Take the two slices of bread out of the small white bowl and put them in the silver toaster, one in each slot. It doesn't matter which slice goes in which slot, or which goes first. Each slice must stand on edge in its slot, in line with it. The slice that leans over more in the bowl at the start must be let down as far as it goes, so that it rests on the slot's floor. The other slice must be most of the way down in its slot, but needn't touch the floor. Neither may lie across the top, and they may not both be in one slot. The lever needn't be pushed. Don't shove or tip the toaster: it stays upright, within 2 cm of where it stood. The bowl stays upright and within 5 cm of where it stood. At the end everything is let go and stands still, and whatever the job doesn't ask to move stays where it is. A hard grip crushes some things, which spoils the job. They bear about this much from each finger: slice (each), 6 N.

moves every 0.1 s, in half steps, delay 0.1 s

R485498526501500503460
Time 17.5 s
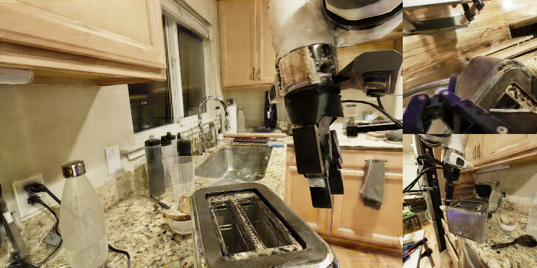C511 R546542317506595469434480428088e642437284

R471496552503502504460
R456494578503502506460
R463494571503500504463
R459494580503500502472
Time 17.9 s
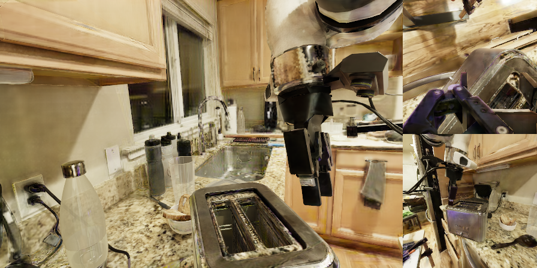C511 R543541323502595469433479429056e639436286

R457494586503498502482
R449492595504498505491
R460494579
R458494582
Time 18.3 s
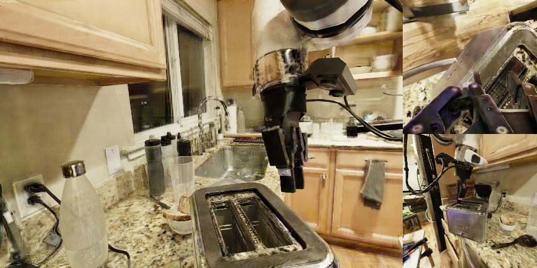C511 R538540331500596470432478429038e633435290

R457494586503498502500
R450492598505500503500
R459496580
R458498582505498503500
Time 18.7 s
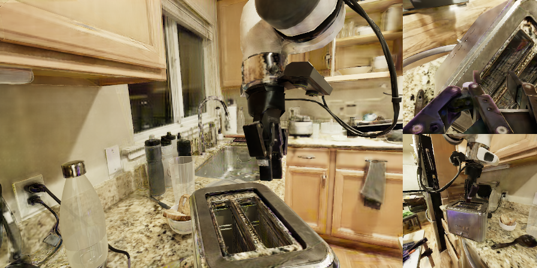C511 R531539343498596471432478430038e625434295

R457500586505498503500
R451500596506498506500
R460500579
R458504582
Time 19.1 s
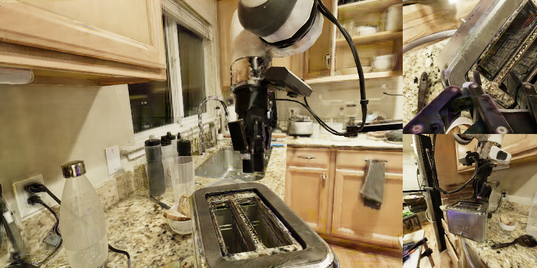C511 R526540353495596473432477430038e618434300

R453508584503498502500
R445508593504500505500
R455508576
R452512577503500504500
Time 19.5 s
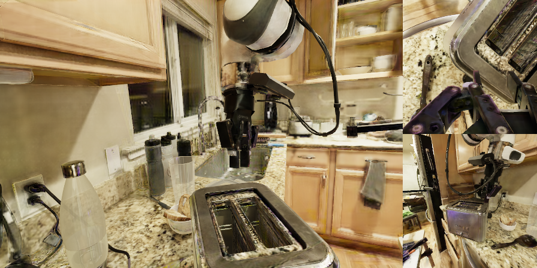C511 R521540361494597475432478430038e612435305

R449514579503500506500
R439516588502500508500
R451514571501500507500
R448520572501500507500
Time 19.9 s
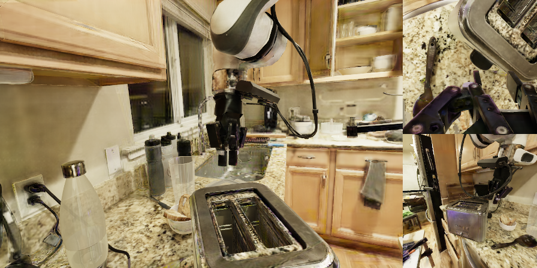C511 R514543372492597477432478430038e604438311

R444524576501500507500
R437528584502500508500
R448522567501500507500
R447528569501500507500
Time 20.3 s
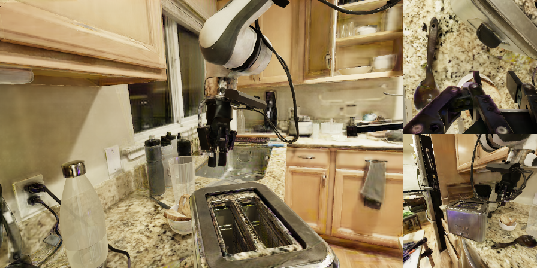C511 R508547381490597479432478431038e597441316

R444530572502500508500
R439534580504500509500
R449526566502500508500
R449534566501500507500
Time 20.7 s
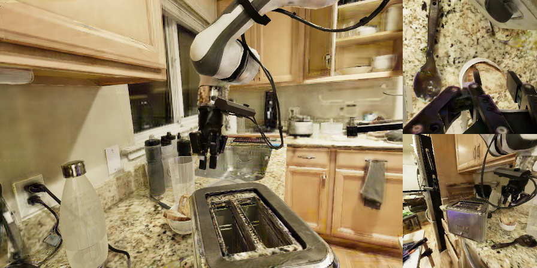C511 R502552389487597480432477431038e590446322

R448538565501500507500
R445538565502500508500
R452534558502500508500
R459536544501498507500
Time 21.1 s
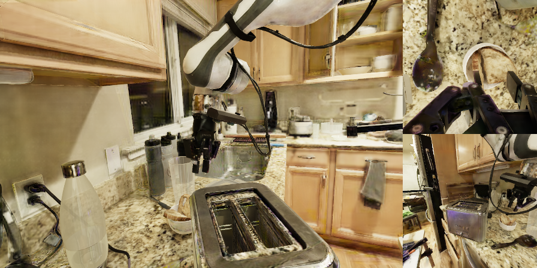C511 R496557396486597481431477431038e585451327

R467534530499498506500
R472530521
R475526516
R477522512
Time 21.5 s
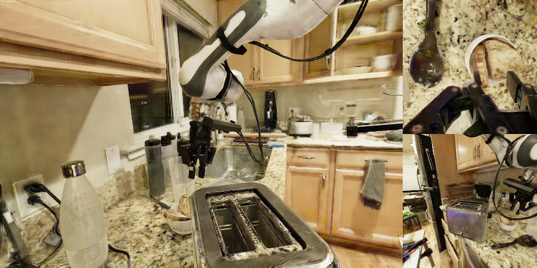C511 R494563399485597481431476431038e581455330

R478518511
R481516510
R481516510
R481516510
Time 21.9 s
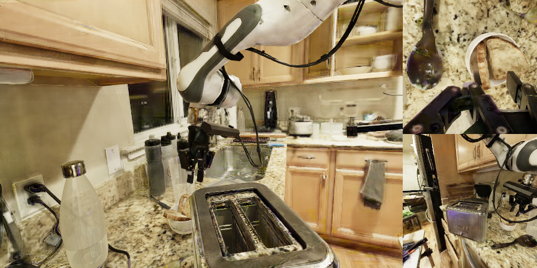C511 R493566399485597481431476431038e580456331

R482510511
R485504510
R485500510
R488498509502498505500
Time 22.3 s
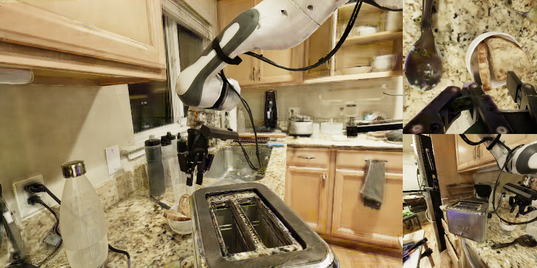C511 R492567399485597481431476431038e579457331

R488496509
R489498508
R490498506
R493500505
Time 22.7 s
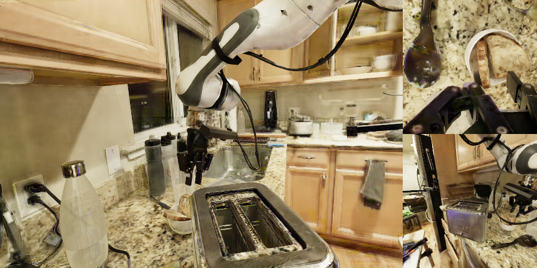C511 R491567400484597482432476431038e579457331

R495500504
hold
hold
hold
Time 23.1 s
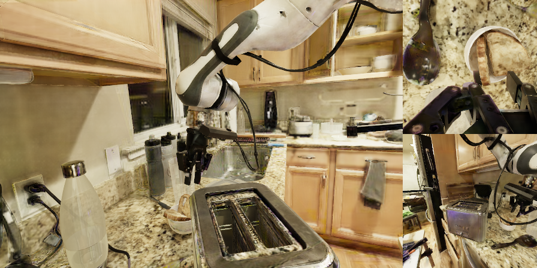C511 R490567400483597482433475430038e579458332

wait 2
R495520504500494500500
R489540508500488500500
R489540508500488500500
R487548507500490500500
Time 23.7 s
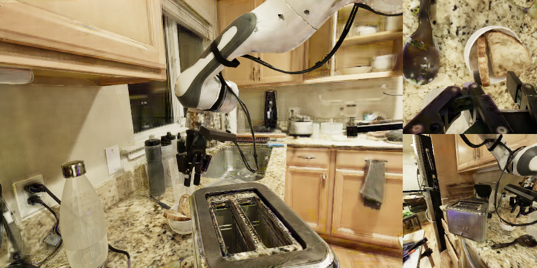C511 R490570400484597481436475428038e578460333

R487546507500492500500
R488536505500494500500
R490530501
R491526500
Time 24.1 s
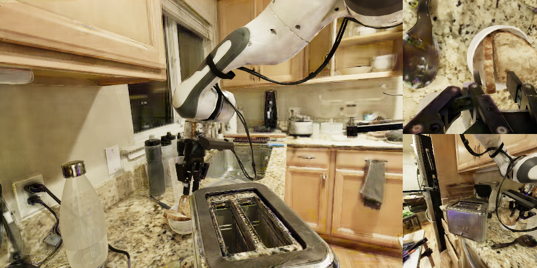C511 R488577401485597480438475426038e575463335

R492522498
R495520497
R495518497
R497518498
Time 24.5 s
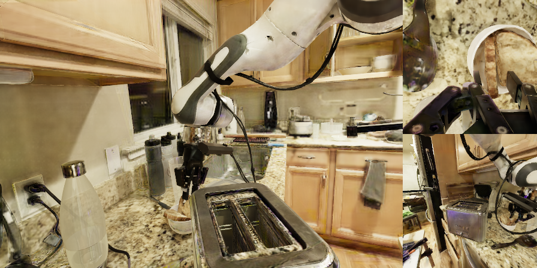C511 R487580400485597480438475426038e574465336

R497518498
R497514498
R497510498
R498504499
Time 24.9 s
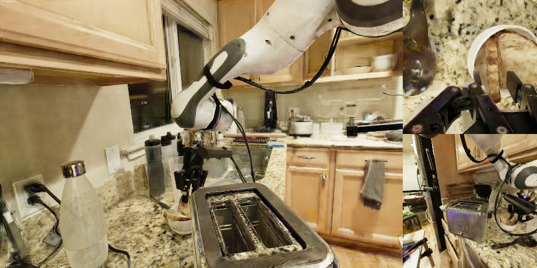C511 R487582400485597480438475426038e573466336

hold
hold
hold
R500500500500500500470
R500500500500500500470
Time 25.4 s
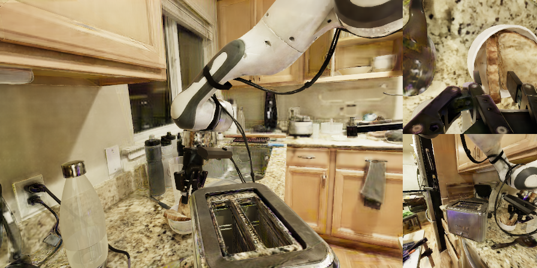C511 R487582400484597480438475426035e573466336

R500500500500500500473
R500500500500500500482
R500500500500500500492
hold
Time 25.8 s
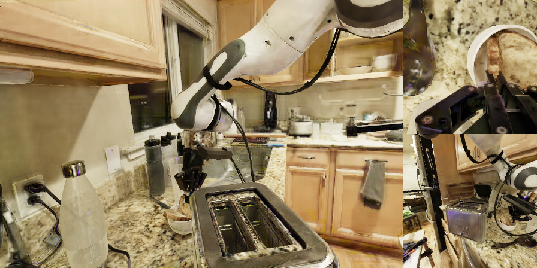C511 R487582400484597480438475426008e573466336

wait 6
R504482505
R507462508
R515428515
R522396517
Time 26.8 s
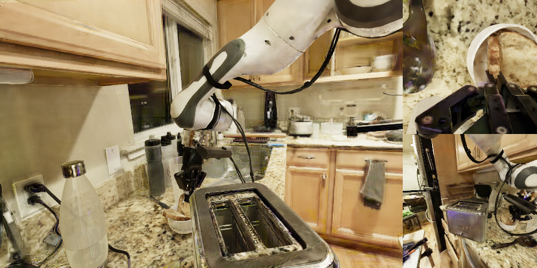C511 R486580401483597481438475425008e574465336

R537368504498504495500
R546352491499510493500
R555348467502520488500
R564350444503530483500
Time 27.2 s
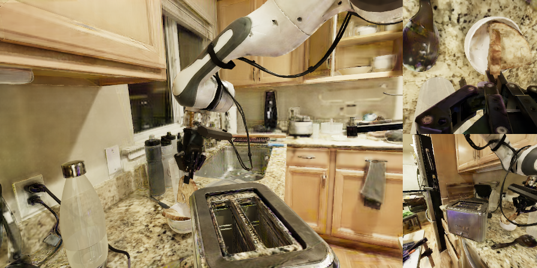C511 R487562404481597482437474427008e579459333

R571356423505536480500
R578360411505540480500
R569402426503530483500
R576412419503532483500
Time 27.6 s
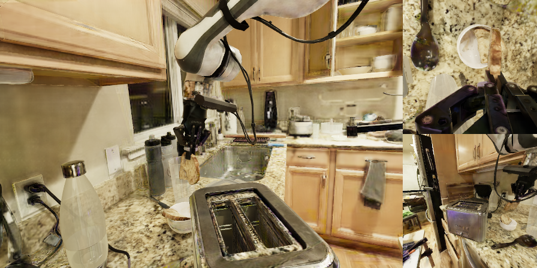C511 R491543397483598486426479436008e586450325

R584418412504536481500
R586430404505538480500
R585436394504536481500
R585446394504532484500
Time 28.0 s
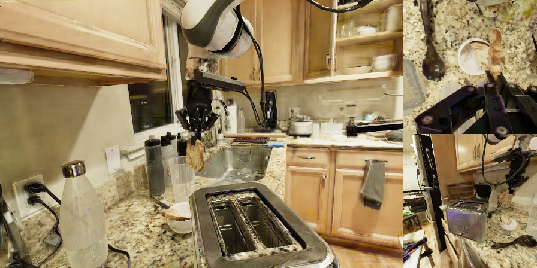C511 R497530386487599491415484450008e596442315

R575466420503524486500
R575480420503522486500
R573488415503524486500
R574492404503526486500
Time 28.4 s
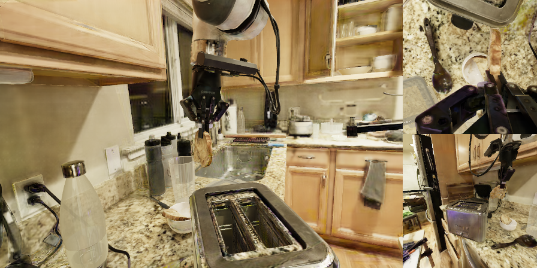C511 R503525376490599493410488459008e605437308

R566492420504520489500
R567494418506520490500
R570500416507520488500
R572506408507522488500
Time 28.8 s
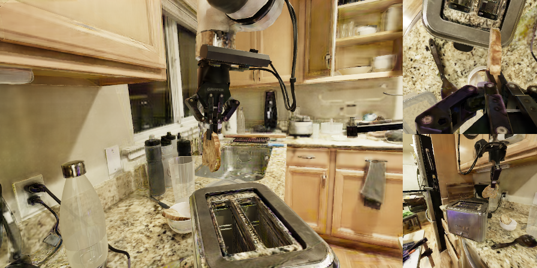C511 R507525366492599493407491466008e611435304

R561506424508518491500
R562506422508518491500
R565508422509518491500
R567510418509520491500
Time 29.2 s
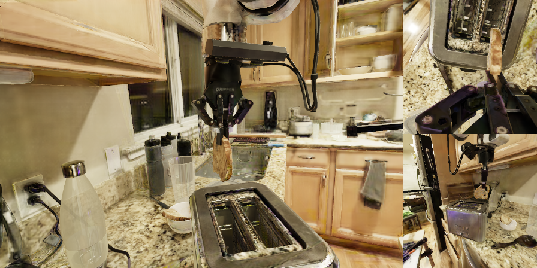C511 R513525353496600494404494473008e619434298

R559508432508516493500
R557506440508516493500
R553506450508514493500
R549506454508514493500
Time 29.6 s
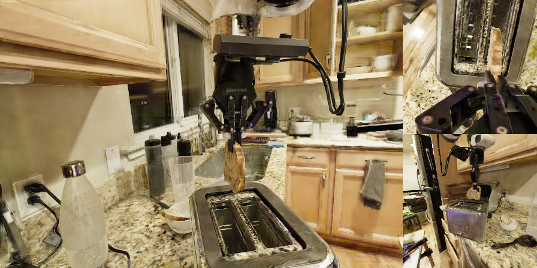C511 R518526344498600495402497479008e625434294

R546506459508512493500
R542504466508512493500
R541504472507510495500
R538504478507510495500
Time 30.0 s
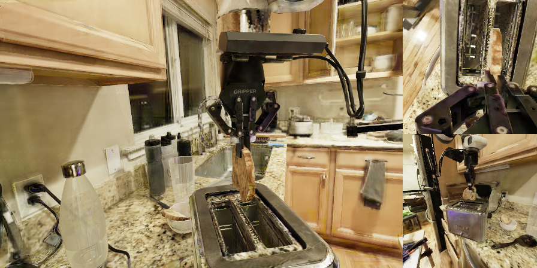C511 R520527338499600496402498483008e629434292

R537502479507508495500
R537502479507508495500
R535502478507508495500
R532502484507508495500
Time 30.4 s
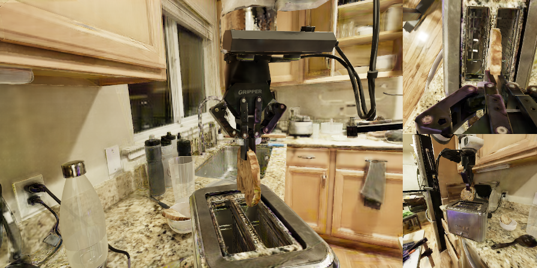C511 R521528336499600496401498484008e630434291

R531502490507506495500
R529502493507506495500
R527500497507506495500
R527500497507506495500
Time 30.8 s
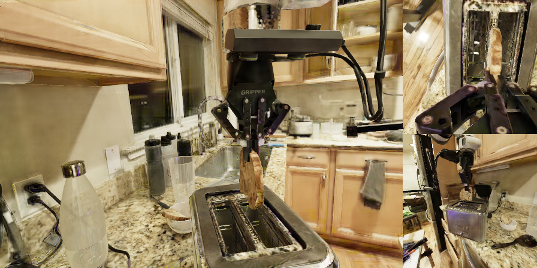C511 R522528335499600496401499485008e632434290

R526500499507504495500
R523500497506504497500
R518498496
R512498495
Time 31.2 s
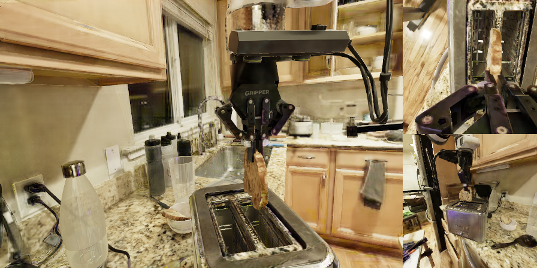C511 R524528335500600500401500487008e633435289

R505498498
hold
hold
R497502501
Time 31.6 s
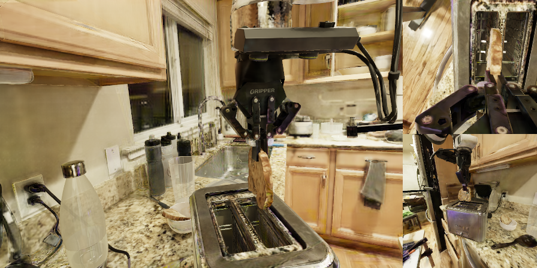C511 R526528334501600500401501488008e635435289

R497502501
R497502501
R496502503
R496502503
R496502503
R496502503
R496502503
R496500503
R496498503
R496498503
R496496503
R496498503
hold
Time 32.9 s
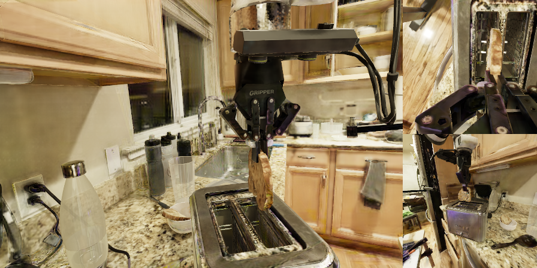C511 R525528334501600500401501488008e634435289

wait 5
R506520497
R513540493
R514562492
R511580492
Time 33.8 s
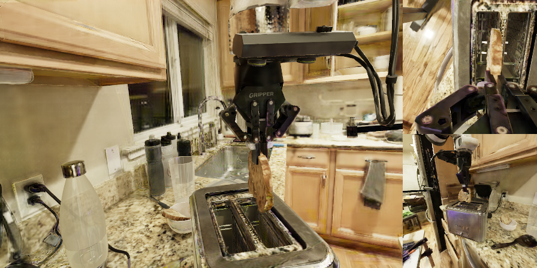C511 R526531334502600500401502488008e633435289

R504584493
R499578493
R497568494
R497546494
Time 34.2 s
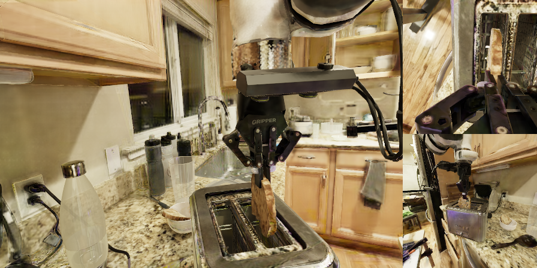C511 R526542334502600499401502488008e630434291

R495536493
R493530492
R493530492
R495530493
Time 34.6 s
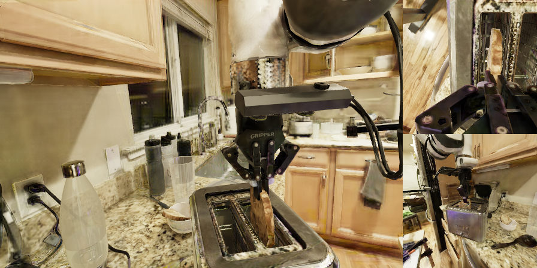C511 R526545334502600499401502487008e628434292

R495530493
R496528491
R496528491
R498524492
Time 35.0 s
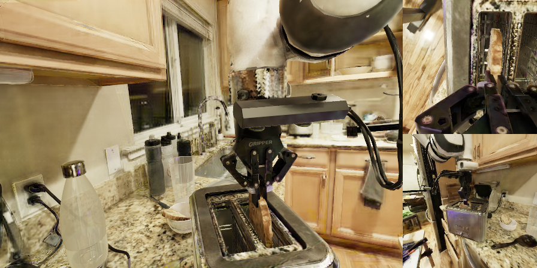C511 R525549334502600499401502487008e626434293

R498518492
R499512493
R499508493
R499506493
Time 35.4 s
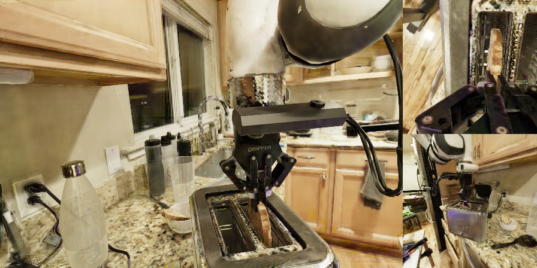C511 R525550334502600499401502487008e625434293

R500506491
R502506492
R504504493
R504500497
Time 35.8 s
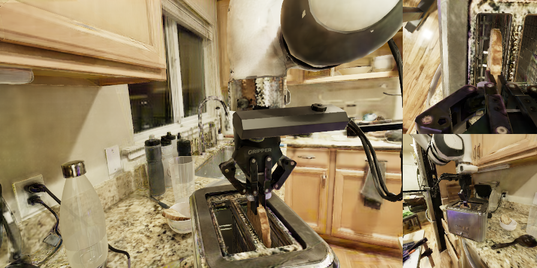C511 R524552333501600500401501487008e625434293

R503496499
R503494499
R503494499
R503496499
